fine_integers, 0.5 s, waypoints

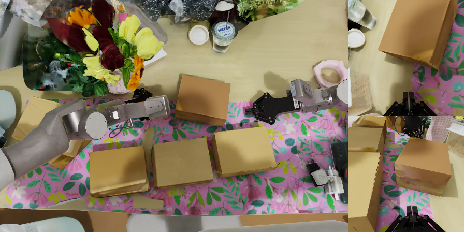R 398 -216 26, 11 91 -40, 99 -9 6, 2. L 471 47 42, 40 -62 -67, -88 -5 -48, 2. Camera 118 49 823, 36 -6 -93, -16 -99 0
39845,-21583,2582,-15730,-14923,-10964,153,47113,4694,4192,18233,-20799,12087,188

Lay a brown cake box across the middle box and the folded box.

41303,-17244,1796,-15934,-14862,-10851,263,47644,-90,2320,18239,-20780,12045,248
